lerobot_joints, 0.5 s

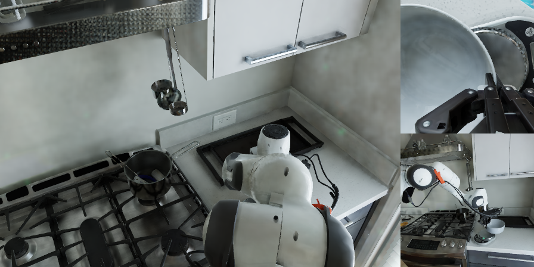R joints -21 33 6 -99 -6 140 -70, 675 -196 118, 12 -6 -99, -84 53 -13, 4. Camera -50 46 1035, 76 -3 -64, -4 -100 0
{"j1.pos": -20.9, "j2.pos": 33.3, "j3.pos": 5.7, "j4.pos": -99.2, "j5.pos": -5.7, "j6.pos": 140.3, "j7.pos": -70.2, "grip.pos": 4}

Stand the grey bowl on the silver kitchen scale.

{"j1.pos": -15.0, "j2.pos": 25.8, "j3.pos": 3.4, "j4.pos": -111.8, "j5.pos": -7.9, "j6.pos": 144.7, "j7.pos": -53.7, "grip.pos": 0}
